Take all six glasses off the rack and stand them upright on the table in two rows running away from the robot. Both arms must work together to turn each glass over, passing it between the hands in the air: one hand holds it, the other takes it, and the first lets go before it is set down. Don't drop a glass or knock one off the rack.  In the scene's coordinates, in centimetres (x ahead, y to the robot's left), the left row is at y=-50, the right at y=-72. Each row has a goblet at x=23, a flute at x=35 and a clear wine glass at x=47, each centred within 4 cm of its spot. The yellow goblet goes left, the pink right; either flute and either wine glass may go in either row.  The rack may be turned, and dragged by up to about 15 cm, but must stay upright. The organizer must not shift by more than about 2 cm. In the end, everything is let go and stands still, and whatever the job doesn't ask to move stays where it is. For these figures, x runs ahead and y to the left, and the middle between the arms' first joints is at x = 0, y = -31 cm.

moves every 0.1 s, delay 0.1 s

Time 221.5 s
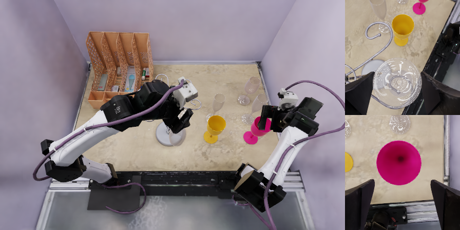C561 R606688349504579561600502491088 L512650338575555537547494412069

L494481489496499492490
L492481490497499492490
L491480491499499493490
L490481491500499493490
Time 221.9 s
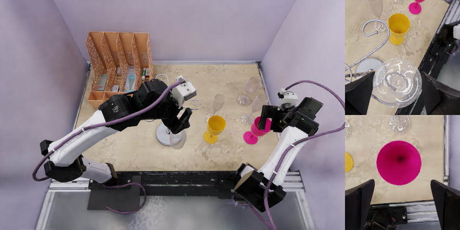C561 R606688349504579561600502491088 L511649336576555535548490413069

L491484493500499494490
L493486494500500495490
L495488495501500496490
L496488496501500496490
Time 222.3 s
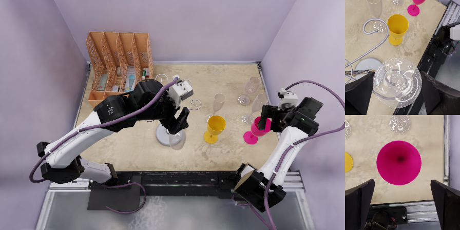C561 R606688349504579561600502491088 L510648335577554535548488413069

L496488496501500496490
L496488496501500496490
L496489496501500497490
L497490497501500497490
L499494498
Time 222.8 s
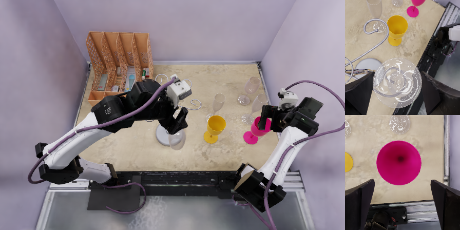C561 R606688349504579561600502491088 L509646334578552536548488413069

L500496499
L501497500
L501498500
L501498500
L501498500
L501498500
L501498500
L501498500
L501498500
L501498500
hold
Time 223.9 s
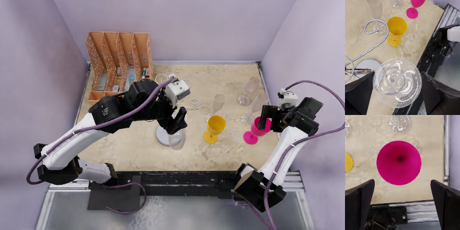C561 R606688349504579561600502491088 L509645334578551536548487413069

hold
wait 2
R501496502500500501500 L497501500
R502492503 L494501500
R500483510504502507500 L491501500
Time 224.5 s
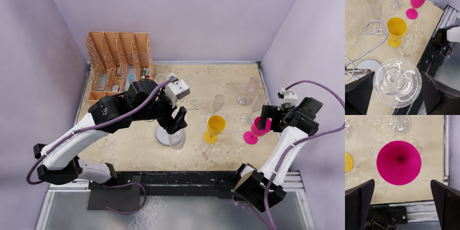C561 R606688349504579561600502491088 L509645334578551536548487413069

R496475516507503512500 L487502502
R488468524510506521500 L485502505
R480464530513508528500 L484504507
R472460535514509535500 L487508509
